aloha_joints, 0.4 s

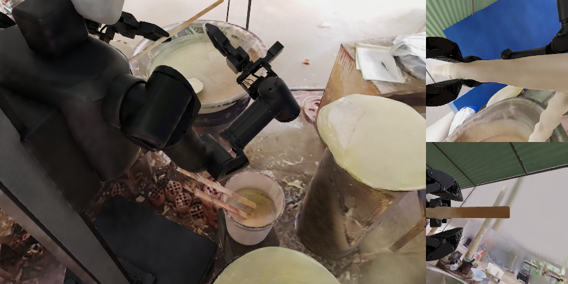R joints -24 -5 -23 -93 -58 85 51, 487 -84 1141, 28 89 36, 53 17 -83, 50. L joints -31 53 -26 -108 -66 -51 13, 417 29 1123, 16 -98 -10, 53 17 -83, 28. Camera -321 -506 1741, 55 27 -79, 45 -89 0
[-0.534, 0.932, -0.445, -1.880, -1.146, -0.899, 0.229, 0.30, -0.425, -0.082, -0.395, -1.625, -1.021, 1.492, 0.891, 0.54]

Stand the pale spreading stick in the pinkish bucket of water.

[-0.534, 0.932, -0.445, -1.880, -1.146, -0.899, 0.229, 0.00, -0.468, -0.012, -0.337, -1.612, -1.146, 1.442, 0.691, 0.55]
